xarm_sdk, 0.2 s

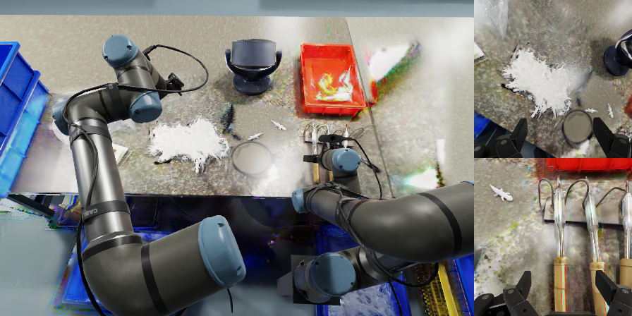R 463 -299 810, 50 -1 -87, -1 -100 0, 87. L 501 275 1105, 33 -10 -94, 58 -76 28, 88. Camera -80 20 1813, 47 2 -88, 4 -100 -1
right.set_servo_cartesian([463.2, -298.9, 809.6, 179.7, -29.8, -0.5])
right.set_gripper_position(849)
left.set_servo_cartesian([500.9, 274.7, 1105.0, 163.1, -11.1, 40.6])
left.set_gripper_position(850)

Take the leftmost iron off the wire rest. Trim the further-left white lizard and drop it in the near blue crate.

right.set_servo_cartesian([463.3, -298.9, 809.4, 179.6, -29.9, -0.5])
left.set_servo_cartesian([536.3, 248.4, 1076.9, 163.4, -5.8, 50.2])
